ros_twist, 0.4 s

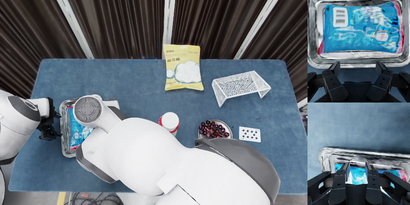R 469 254 54, 25 22 -94, -93 -21 -30, 31. L 432 406 51, 7 -23 -97, -97 -24 -1, 70. Camera 200 -1 863, 39 3 -92, 3 -100 -2

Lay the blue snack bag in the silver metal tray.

right_twist: {linear: {x: 0.027, y: 0.059, z: 0.088}, angular: {x: 0.00, y: 0.01, z: -0.01}}
right_gripper: {position: 0.070}
left_twist: {linear: {x: 0.025, y: 0.072, z: 0.088}, angular: {x: -0.01, y: 0.00, z: 0.00}}
left_gripper: {position: 0.070}
